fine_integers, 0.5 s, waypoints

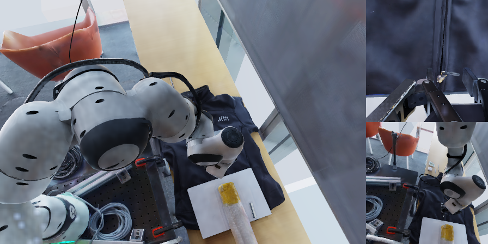R 578 60 45, 0 0 -100, 100 0 0, 43. Camera 370 -139 1020, 11 41 -90, 96 -26 0
57756,6006,4543,-22186,-22223,52,4309

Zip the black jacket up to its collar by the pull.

57910,6005,4119,-22214,-22221,36,4320
